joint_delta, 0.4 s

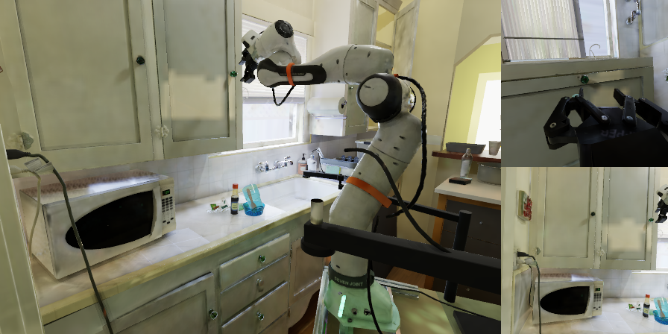R joints -7 -26 -18 -104 -38 150 -55, 509 -324 717, 73 -62 -28, -18 22 -96, 75. Camera 8 795 549, 37 -90 -21, -93 -38 0

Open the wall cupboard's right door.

R543603418590560567413501
